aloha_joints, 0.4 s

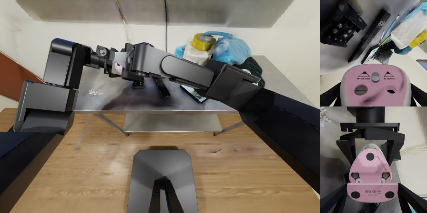R joints -61 6 71 -103 -20 2 70, 552 152 188, 66 53 -54, 71 -23 66, 70. L joints 44 -32 -18 84 117 77 -68, 613 193 130, 15 -87 -46, 72 -23 66, 76. Torso joints 40. Base. Camera 220 25 423, 50 0 -87, 0 -100 0
[0.767, -0.556, -0.310, 1.468, 2.050, 1.343, -1.180, 0.76, -1.071, 0.101, 1.244, -1.793, -0.356, 0.037, 1.223, 0.70, 0.040, 0.000, 0.000, 0.000]

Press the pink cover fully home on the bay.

[0.767, -0.556, -0.310, 1.468, 2.050, 1.343, -1.180, 0.55, -1.071, 0.094, 1.252, -1.771, -0.354, 0.037, 1.203, 0.65, 0.040, 0.000, 0.000, 0.000]
